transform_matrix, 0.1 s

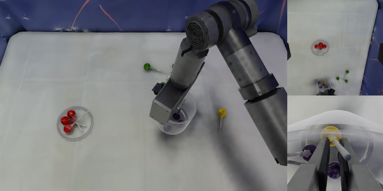R 505 -63 55, -1 4 -100, 81 -59 -3, 8. L 456 384 415, 28 -2 -96, 96 0 28, 80. Camera 279 29 601, 45 -4 -89, -3 -100 3
right matrix: 0.589 0.808 -0.014 0.505 0.808 -0.588 0.037 -0.063 0.021 -0.033 -0.999 0.055; gripper: 0.008
left matrix: 0.001 0.960 0.281 0.456 1.000 0.004 -0.018 0.384 -0.018 0.281 -0.960 0.415; gripper: 0.080

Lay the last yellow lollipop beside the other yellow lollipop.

right matrix: 0.585 0.811 -0.009 0.511 0.810 -0.585 0.038 -0.054 0.026 -0.030 -0.999 0.058
left matrix: 0.001 0.960 0.280 0.454 1.000 0.004 -0.017 0.384 -0.017 0.280 -0.960 0.414
